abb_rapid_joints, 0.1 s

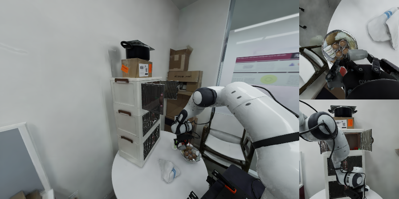R joints -21 55 -1 -101 -10 146 15, 534 -224 124, -20 -4 -98, 46 88 -13, 73. Camera 71 404 831, 84 -48 -26, -50 -87 -2
MoveAbsJ [-21.4,54.9,-0.6,-101.2,-9.9,146.4,15.5], vmax, fine, tool0;
g_MoveTo 72.9;

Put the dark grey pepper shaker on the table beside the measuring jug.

MoveAbsJ [-17.6,58.1,-1.3,-96.1,-7.0,148.3,25.3], vmax, fine, tool0;
g_MoveTo 33.1;
